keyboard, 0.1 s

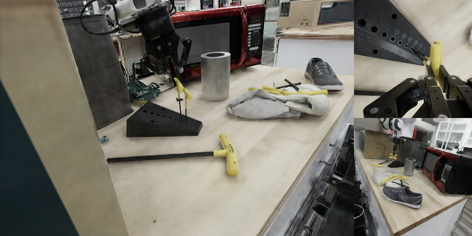R -16 159 498, 25 97 1, 95 -25 20, 13. Camera 303, -4 47 88, 100 9 0

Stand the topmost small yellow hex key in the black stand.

> x13
